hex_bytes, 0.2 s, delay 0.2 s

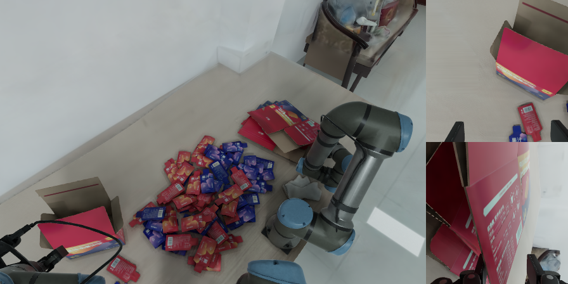R 569 1009 851, -9 40 91, -4 -92 40, 44. L -428 676 132, -36 87 33, 68 0 73, 88. Camera 1097, 0 78 62, 100 0 0

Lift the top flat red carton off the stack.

8028947E078A809813806800800800800800800000
